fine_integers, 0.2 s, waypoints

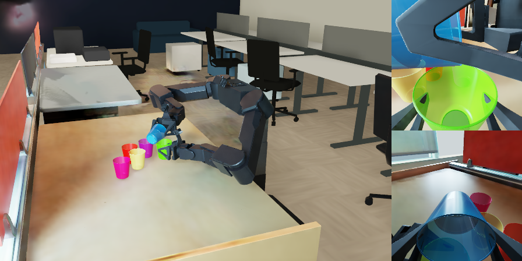R 536 28 164, 69 70 -16, 71 -70 -1, 73. L 510 32 85, 62 -78 -9, -78 -62 2, 69. Base. Camera 958 1645 783, -33 -88 -34, -94 35 0
53565,2833,16449,-19093,-7899,-16256,7337,50996,3211,8469,17714,-8387,16086,6919,0,0,0

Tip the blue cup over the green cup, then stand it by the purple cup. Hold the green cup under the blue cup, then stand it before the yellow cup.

53725,3262,16789,-20230,-8500,-15001,6575,50990,3211,8455,17705,-8395,16076,5915,0,0,-1
